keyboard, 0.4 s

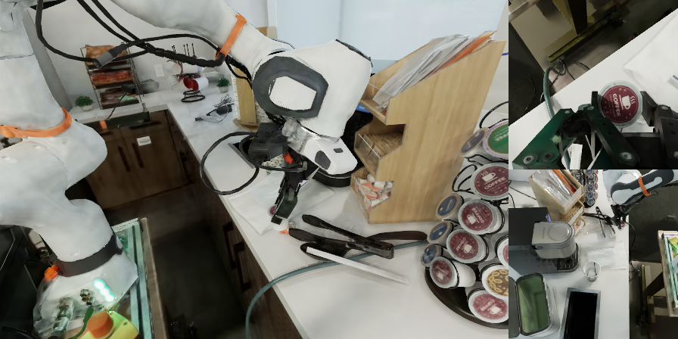R 18 361 436, -36 93 6, 19 1 98, 49. Camera 762, -5 49 87, 100 10 0

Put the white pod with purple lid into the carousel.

> d47 r45 s17 k4 e2 l15 x40
